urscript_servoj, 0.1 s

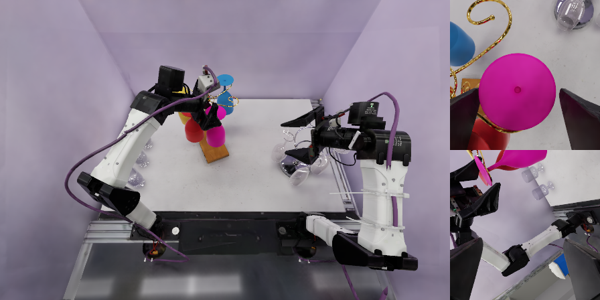R joints -5 66 93 -78 -45 65, 211 -180 388, 51 67 -54, -53 -25 -81, 90. L joints -25 94 108 -50 35 21, 347 52 347, 36 -79 -49, -90 -43 2, 88. Camera -110 11 858, 51 0 -86, 0 -100 0
servoj([-0.0906, 1.1524, 1.6258, -1.3626, -0.7821, 1.1348]) # right
rq_move(1) # right
servoj([-0.4287, 1.6402, 1.8788, -0.8772, 0.6078, 0.3662]) # left
rq_move(9) # left

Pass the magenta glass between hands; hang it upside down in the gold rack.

rq_move(0) # right
servoj([-0.4243, 1.6380, 1.8913, -0.8698, 0.6182, 0.3660]) # left
